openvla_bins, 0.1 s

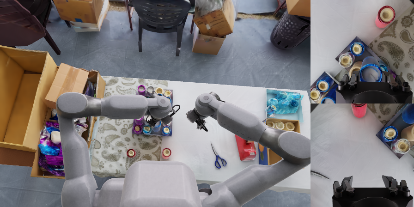R 212 111 1186, -1 36 93, -66 -71 26, 70. L 7 113 1172, -1 36 93, -76 60 -24, 49. Camera 1326, 1 -36 -93

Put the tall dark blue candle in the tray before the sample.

127 128 128 128 128 128 199 128 129 128 128 128 128 80
